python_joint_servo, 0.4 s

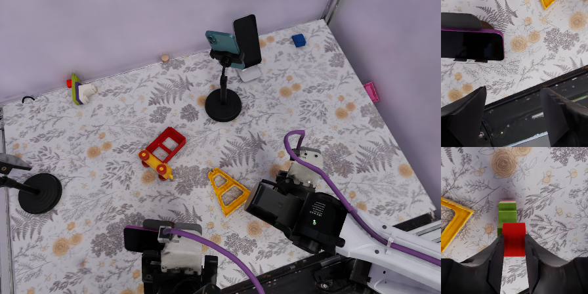R joints 45 77 54 -58 35 72, 215 -188 113, 50 -31 -81, -50 -87 2, 25. L joints -73 73 70 -63 -28 -44, 136 70 205, 56 -22 -80, -38 -93 -1, 61. Camera 149 -6 782, 33 -10 -94, -30 -95 0
right.servo_j([0.778, 1.340, 0.940, -1.011, 0.605, 1.250])
right.gripper.move(0.025)
left.servo_j([-1.272, 1.271, 1.230, -1.096, -0.486, -0.771])
left.gripper.move(0.061)

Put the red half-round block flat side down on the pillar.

right.servo_j([0.773, 1.340, 0.933, -0.979, 0.591, 1.250])
right.gripper.move(0.000)
